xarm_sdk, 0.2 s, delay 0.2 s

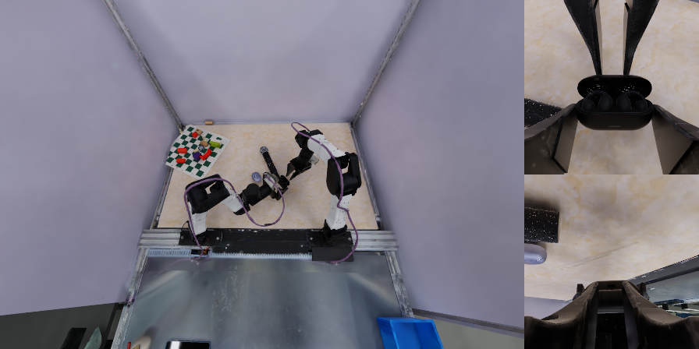R 292 -134 109, -19 25 -95, -79 -61 -1, 23. L 254 -86 102, 60 -79 -7, -80 -60 -1, 69. Camera -186 -29 974, 49 4 -87, 1 -100 -4
right.set_servo_cartesian([292.5, -133.8, 109.4, -179.6, 18.4, -52.2])
right.set_gripper_position(227)
left.set_servo_cartesian([254.2, -86.3, 102.3, -171.4, -86.1, -61.4])
left.set_gripper_position(671)

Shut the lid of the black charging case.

right.set_servo_cartesian([281.4, -122.9, 114.3, -180.3, 9.7, -52.4])
right.set_gripper_position(215)
left.set_gripper_position(268)
